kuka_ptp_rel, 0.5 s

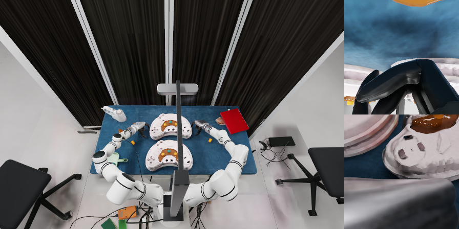R joints 44 -98 46 -44 -14 -13 -69, 522 -171 36, -23 60 -77, 95 30 -5, 73, tips -19 82 132, -29 141 144, -35 81 101, -52 80 94, -58 82 63. L joints -37 -95 -50 -48 19 -16 68, 496 202 36, -21 -65 -73, 97 -24 -6, 73, tips 12 79 137, 23 138 149, 29 81 93, 42 77 76, 60 72 74. Camera -174 23 1278, 56 -1 -83, 1 -100 2

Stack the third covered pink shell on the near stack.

R: PTP_REL {A1 0.93, A2 10.10, A3 -5.85, A4 -12.24, A5 1.18, A6 4.16, A7 8.90}
R: GRIP(79.2)
L: PTP_REL {A1 -0.69, A2 10.06, A3 5.48, A4 -12.44, A5 -1.70, A6 5.33, A7 -7.89}
L: GRIP(80.3)
